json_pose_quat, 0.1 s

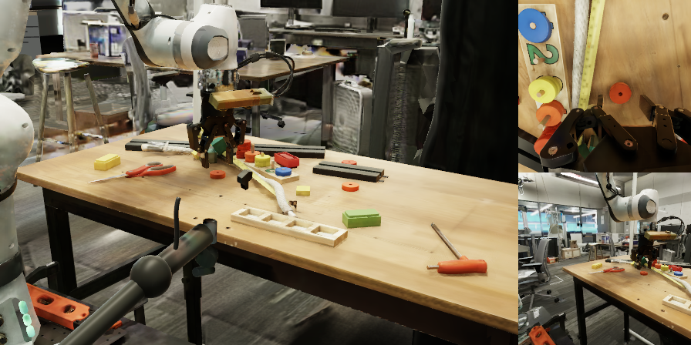R 601 32 34, 0 0 -100, -93 36 0, 55. Camera -446 -809 437, 78 54 -30, 57 -82 0
{"arm": {"position": [0.601, 0.032, 0.034], "rotation": [0.000, 0.565, -0.825, -0.002], "gripper": 0.055}}

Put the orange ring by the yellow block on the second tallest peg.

{"arm": {"position": [0.600, 0.030, 0.025], "rotation": [0.002, 0.566, -0.824, 0.001]}}
